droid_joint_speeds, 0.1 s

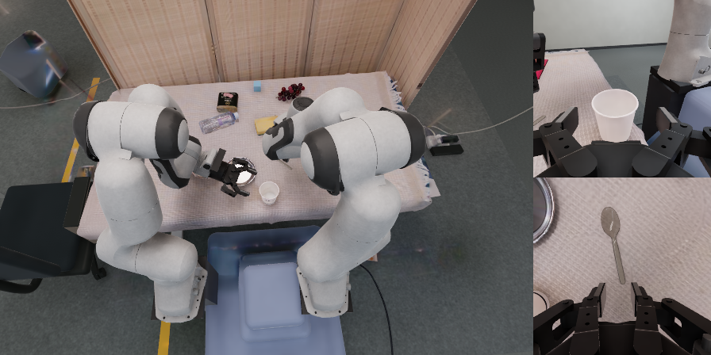R joints 26 3 -13 -152 9 159 -81, 428 -157 99, 6 6 -100, 64 -77 -1, 29. L joints -16 20 9 -146 -76 101 121, 305 -5 112, -30 -91 -29, -95 31 1, 85. Camera -193 -47 1116, 46 -1 -89, -3 -100 0

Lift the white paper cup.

[-0.08, 0.06, 0.09, 0.01, -0.06, 0.05, -0.12, 0.65, -0.01, 0.00, 0.01, 0.00, -0.01, 0.00, 0.01, 0.00]
